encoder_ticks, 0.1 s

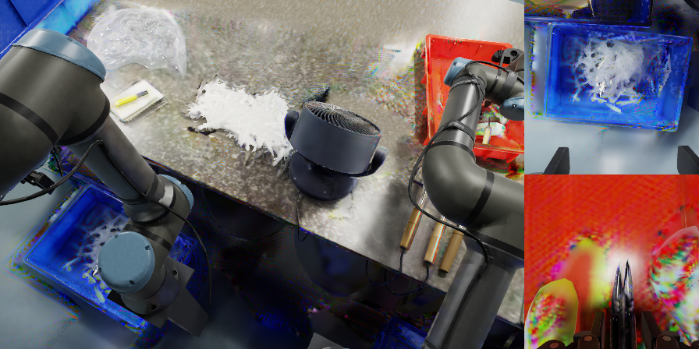R joints -91 -156 -36 -63 96 -17, 938 -370 34, 29 9 -95, 29 -96 0, 34. L joints 6 -101 -130 -38 91 91, 84 690 14, 0 0 -100, 9 -100 0, 88. Camera -69 -102 1022, 42 21 -88, 45 -89 0
1014,273,1641,1327,3137,1850,34,2116,900,565,1619,3087,3079,88

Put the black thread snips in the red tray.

1014,283,1657,1305,3137,1850,34,2116,900,565,1619,3087,3079,87
